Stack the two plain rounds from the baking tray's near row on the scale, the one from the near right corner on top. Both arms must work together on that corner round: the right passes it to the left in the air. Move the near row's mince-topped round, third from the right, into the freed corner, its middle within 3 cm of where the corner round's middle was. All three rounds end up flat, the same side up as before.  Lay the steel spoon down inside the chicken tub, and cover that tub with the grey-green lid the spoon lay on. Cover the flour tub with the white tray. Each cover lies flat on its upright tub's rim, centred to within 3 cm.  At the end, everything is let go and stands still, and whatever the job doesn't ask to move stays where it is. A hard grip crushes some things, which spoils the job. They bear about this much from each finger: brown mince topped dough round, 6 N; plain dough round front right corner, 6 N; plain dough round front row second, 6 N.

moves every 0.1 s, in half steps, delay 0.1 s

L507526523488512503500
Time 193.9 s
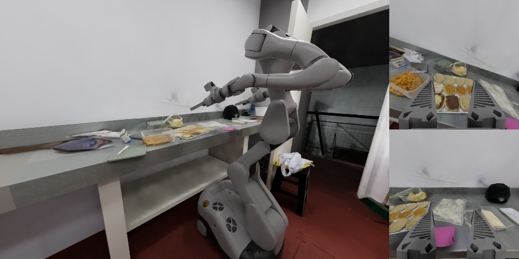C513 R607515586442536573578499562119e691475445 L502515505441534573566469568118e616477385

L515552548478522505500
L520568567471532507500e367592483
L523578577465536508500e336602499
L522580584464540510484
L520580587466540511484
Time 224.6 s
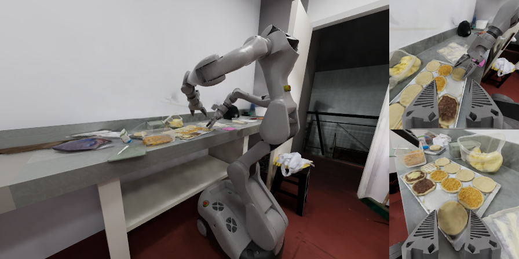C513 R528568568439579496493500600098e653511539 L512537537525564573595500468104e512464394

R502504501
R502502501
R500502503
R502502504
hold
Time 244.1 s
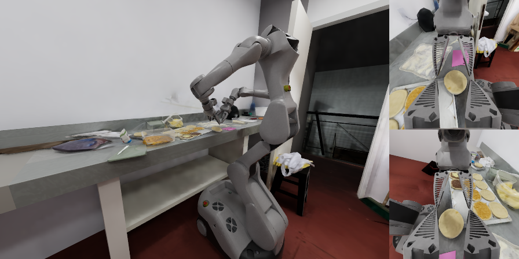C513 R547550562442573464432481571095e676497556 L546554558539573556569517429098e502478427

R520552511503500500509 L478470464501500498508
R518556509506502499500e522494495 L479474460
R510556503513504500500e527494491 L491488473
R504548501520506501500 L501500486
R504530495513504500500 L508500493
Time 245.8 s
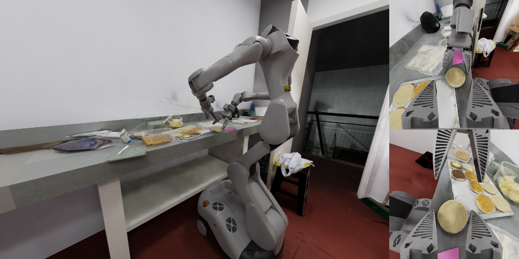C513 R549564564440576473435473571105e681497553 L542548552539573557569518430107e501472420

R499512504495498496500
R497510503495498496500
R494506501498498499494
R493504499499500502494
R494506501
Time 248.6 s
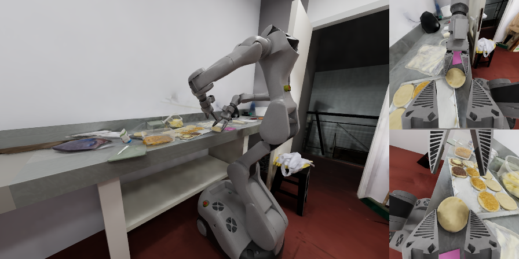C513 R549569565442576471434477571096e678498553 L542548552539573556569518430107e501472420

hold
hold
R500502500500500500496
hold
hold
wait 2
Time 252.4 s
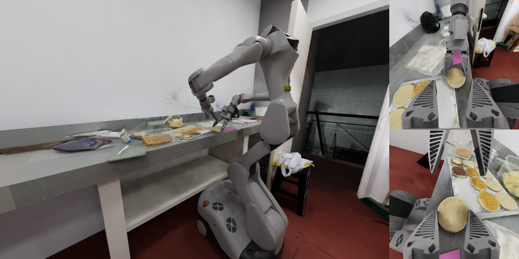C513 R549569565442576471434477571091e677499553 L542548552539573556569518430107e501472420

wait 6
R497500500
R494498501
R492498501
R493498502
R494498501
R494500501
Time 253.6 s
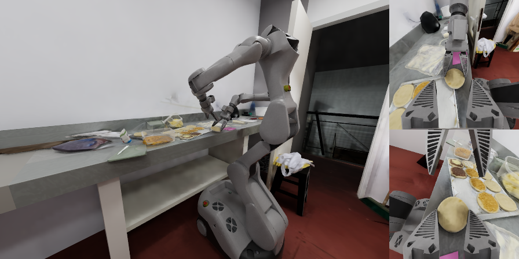C513 R547568565442576471434477571091e676499553 L542548552539573556569518430107e501472420

R494500501
R493498502
R492498501
R492498501
R496500502
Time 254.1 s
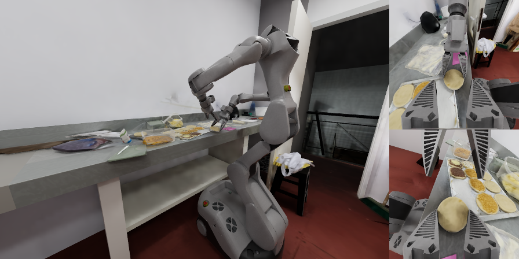C513 R545568565442576471434477571091e675499553 L542548552539573556569518430107e501472420

hold
hold
hold
R497500500498500496500
R497500500493500492500
R494498501491500492500
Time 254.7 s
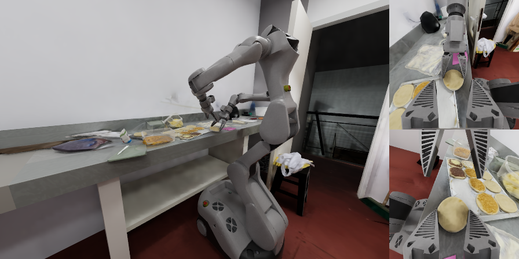C513 R545569565444577469433480571091e672499554 L542548552539573556569518430107e501472420

R492498501492502494500
R492498501492502494500
R491496498489500494500e475488521
R491496498489500494500e476486524
R492496507492502494500
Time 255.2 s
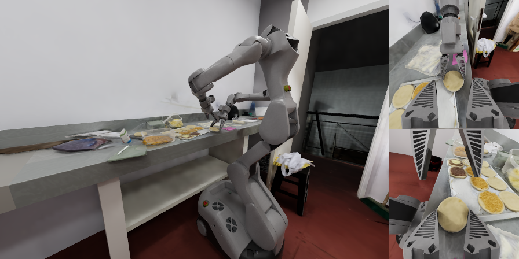C513 R543569564449578464432489573091e666499557 L542548552539573556569518430107e501472420

R492496507492502494500
R490496502491502492500
R492496501491502492500e474484523
R490496500492500494500e477480525
R494496508
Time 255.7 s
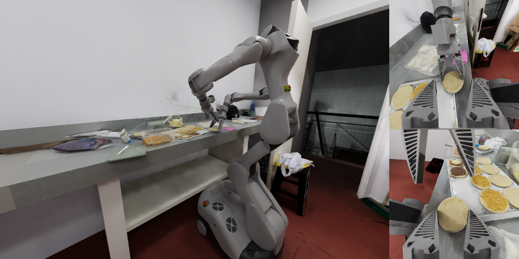C513 R542569564454578458432500573091e660497561 L542548552539573556569518430107e501472420

R495496509
R499498502497502500510
R500498500497502500510
R498498499500500500506
hold
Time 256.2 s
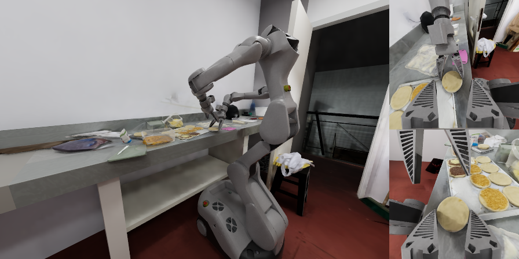C513 R542569565454578458432500573099e659495562 L542548552539573556569518430107e501472420

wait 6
R500502500
R500504500502500501500
R500506500
R500508500504500501500
R503510500e511490509
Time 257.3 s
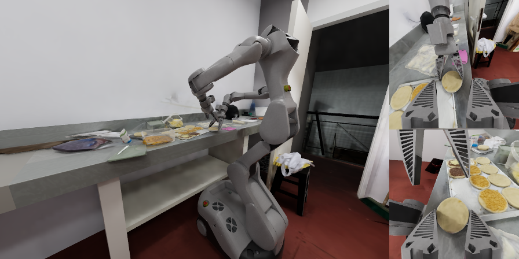C513 R541569565453578459432498573099e659495563 L542548552539573556569518430107e501472420

R506508499e511490509
R502498507502500501494
R499498504500500500494
hold
hold
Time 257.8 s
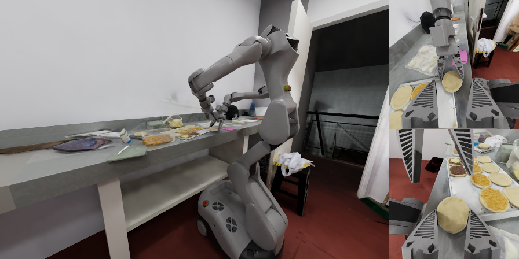C513 R541570565454579459432498573096e660494563 L542548552539573556569518430107e501472420

hold
hold
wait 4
R500498497
R500496497
R500494497
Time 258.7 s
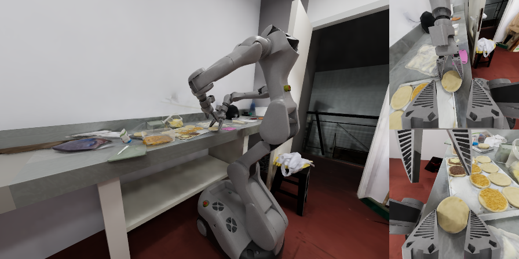C513 R541570565454579459432498573096e660494564 L542548552539573556569518430107e501472420

R500492497
R498494499e508490509
R499496502e507490508
R499496507
R497498503
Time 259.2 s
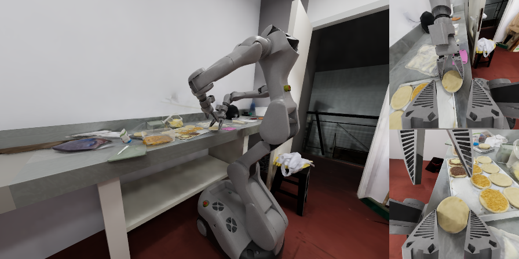C513 R542569565455579459432499573096e660493565 L542548552539573556569518430107e501472420

R496498502
R496498502
hold
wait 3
R497500497
R493500497
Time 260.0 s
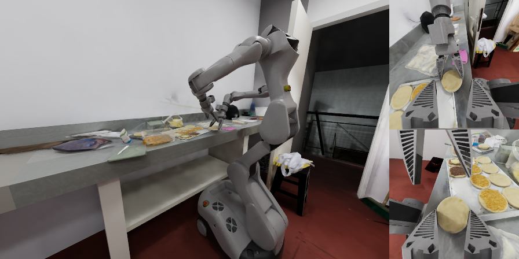C513 R541569565454579459432498573096e660493565 L542548552539573556569518430107e501472420

R493502497
R494506498
R500510500
R502512501e505492507
R504510501e505492507
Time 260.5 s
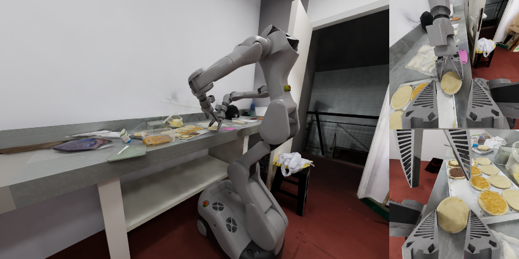C513 R540570563454579459432499573096e659493565 L542548552539573556569518430107e501472420

R502500507
R501500506502500501505
R502500504502500501505
hold
hold
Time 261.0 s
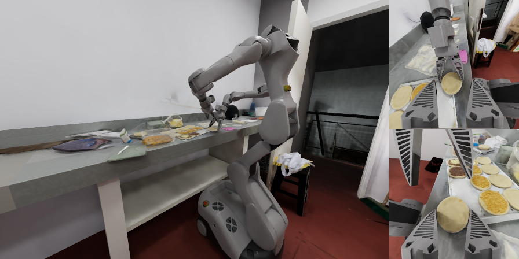C513 R540570564454579459432498573099e659492566 L542548552539573556569518430107e501472420

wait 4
R502502501
R502502504
R503500505
R505500507
R505500504
hold
hold
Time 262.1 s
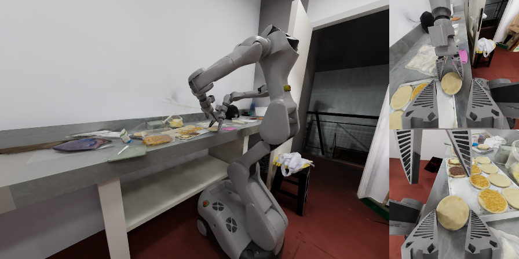C513 R540570565454579460432497573099e660492566 L542548552539573556569518430107e501472420

hold
hold
R500500497
hold
R498500496
R497500495
R498502496
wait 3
R500500497500500500493
R500500497500500500493
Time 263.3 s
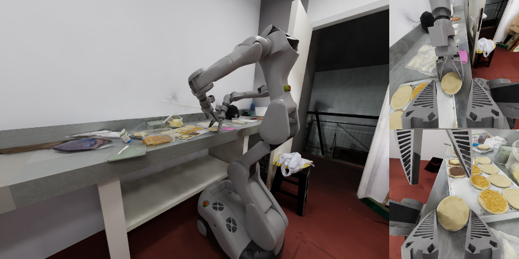C513 R540570565454579459432498573098e660492566 L542548552539573556569518430107e501472420

hold
hold
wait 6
R499500502500500500505
R499500502500500500505
hold
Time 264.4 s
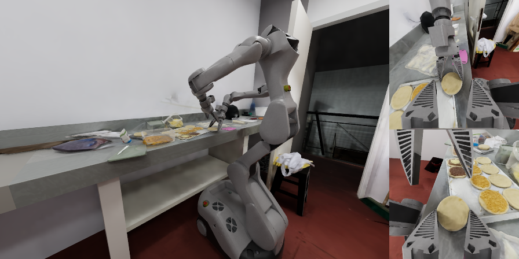C513 R540570564454579459432498573096e660492565 L542548552539573556569518430107e501472420

hold
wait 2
R500500500500500500495
R500500500500500500495
hold
hold
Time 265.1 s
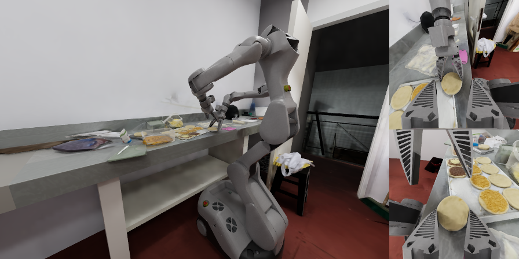C513 R540570564454579459432498573093e660492565 L542548552539573556569518430107e501472420

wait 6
R500498500
R500496500
R500494500
R500492500
R500492500
R499494502
R497494503
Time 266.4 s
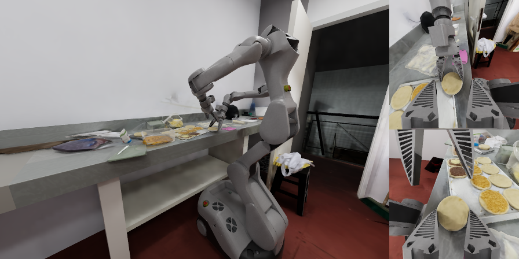C513 R540569564454579459432498573093e660492566 L542548552539573556569518430107e502472420

R497494503
R499494502
R499496502
R497496500
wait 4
R500488500 L497510503
R503478500 L497520507
R507472501502500507500 L497522510
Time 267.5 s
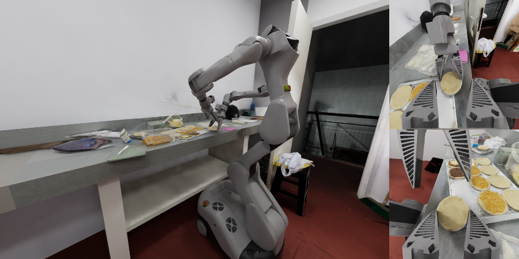C513 R540567564454579459432498573093e661491566 L541549552539573556569517430107e502473420

R513470500506498512500 L497520513
R519476495507498513500 L497520513
R522478492507498513500 L496520515
R525480492506498515500 L505522522
R525480492506498515500 L516526531
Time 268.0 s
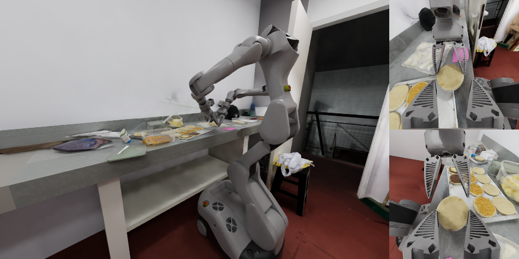C513 R542557564444574463432485572093e671489566 L542556555539573556569517430107e502476423

R518494494502498507500 L517518529
R511504493 L512510523
R504504495 L503504512
R504504495 L498502506
R504504495 L496502502
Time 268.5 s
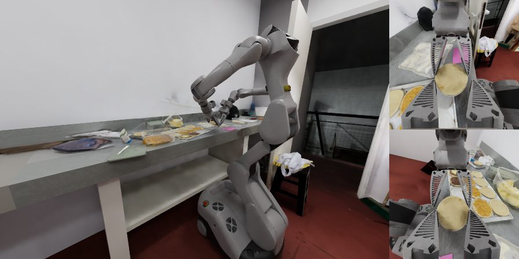C513 R544555564442573464432481571093e676487565 L545559559539573556569517429107e503480427

R504504495
R504504495
R503504497
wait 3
L499500504
L498502506
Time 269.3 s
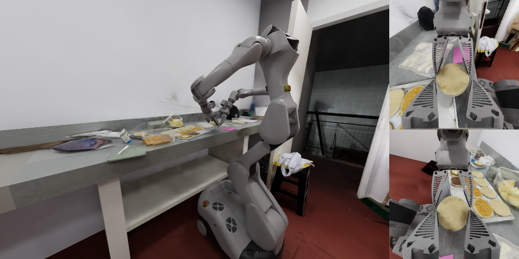C513 R545556564442573463432482571093e676487565 L544559559539573556569518430107e503480427

L497500503500500500488
L500500500500500500488
L503500500500502500494
hold
hold
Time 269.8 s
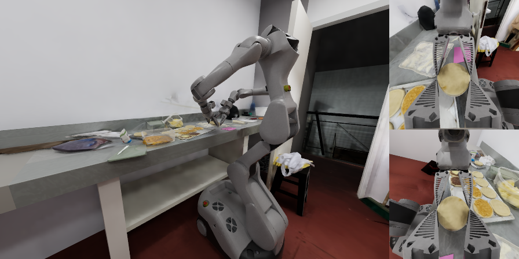C513 R545556564442573463432482571093e676487565 L544560560539573556569518430094e503480428

hold
hold
hold
L500498500500500500493
L500498500500500500493
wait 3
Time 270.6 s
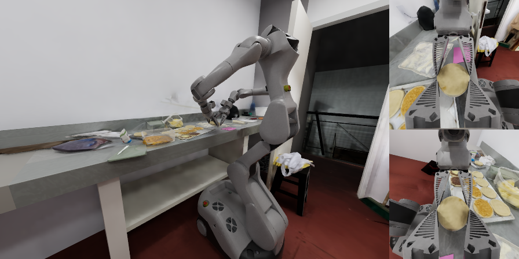C513 R545556564442573463432482571093e676487565 L544559560539573556568518429090e503480428

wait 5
R500500500500500500527
R500500500500500500527
R500500500500500500516
hold
hold
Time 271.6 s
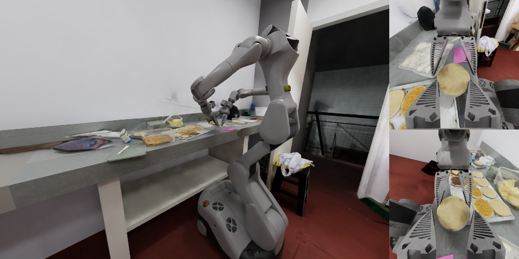C513 R545556564442573463432482571118e676487565 L544559560539573556568518429090e503479427

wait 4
L476492476500494500500
L452484451501490498500
L427490428498480496500
L410492423499472494500
L404500438499462492500
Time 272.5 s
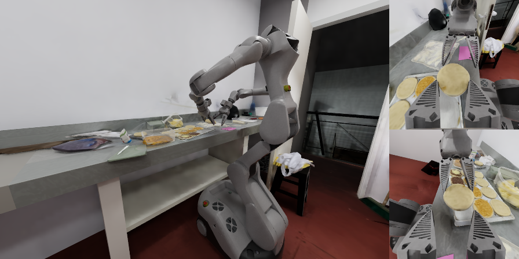C513 R545556563442573463432482571118e676487565 L527552551531570564579519441090e504473415

L407512453497456488500
L405514462496452486500e530506450
L399514465497452485500e535522456
R474492482496514499500 L405514468500450484500
R449486462491528498500 L399512470498450486500
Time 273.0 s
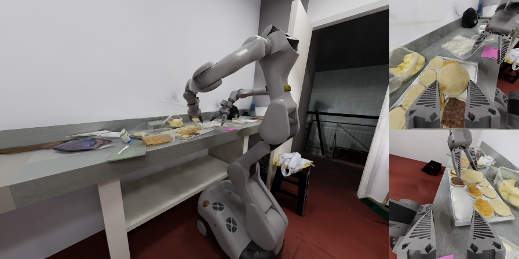C513 R544556563442573464433482573118e675488564 L502550545511567573596511475090e509470402

R427478444486538499500 L398512467498450486500
R418476436483544499500 L391506469502450488500
R412482427484544497500 L390508468502450491500
R409488422484544497500 L387506465502450491500
R402504421487540494500e381582402 L384504466501450493500
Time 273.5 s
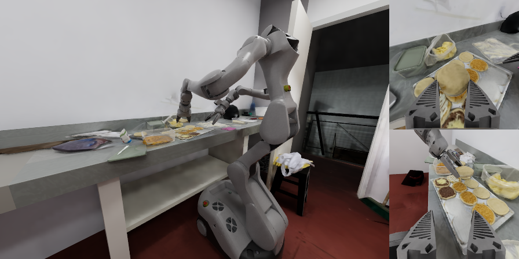C513 R526552552432571480465492593118e664499556 L472550538483566573598504520090e517479398

R399520421489534494500 L381504466502452494500
R395534429495530493500 L381502466501454496500
R398548436498526490500 L382502465501454496500
R414544441498518490500 L383500467501454498500
R427534454498516493500 L383502467503454500500
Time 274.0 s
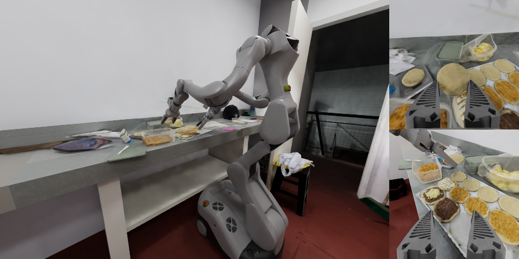C513 R502562537434575496492498600118e636511531 L440550527456567559581501559089e520490406

R459518475500510497500 L383502467504454498500
R484504485 L378502464501454498500
Re498496512 L387510468501460498500
R498500506e499496517 L398516474501466498500
R498496512 L414532480501478498500
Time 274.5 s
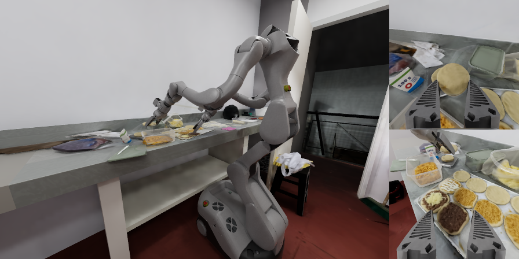C513 R496566532436577499498499600118e627511523 L407553515436567537550501586089e518496422

R498494509 L432544486501486498500e470478527
R498496506 L446548485500490500500
R499498504 L454544487500494500500
L473536492
Re499496520 L488528496
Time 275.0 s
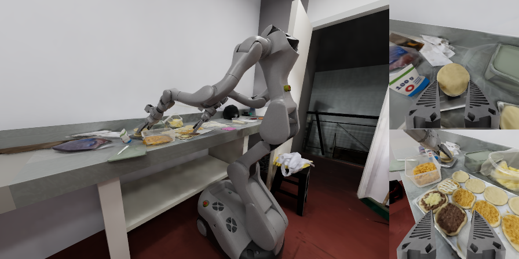C513 R495565533435576500498499600118e627510524 L396564513434568532544500590089e513494428

Re501496518 L497516500
R499500507 L497506500
L499502502500500500519
L499502502500500500519
L500502500500500500511
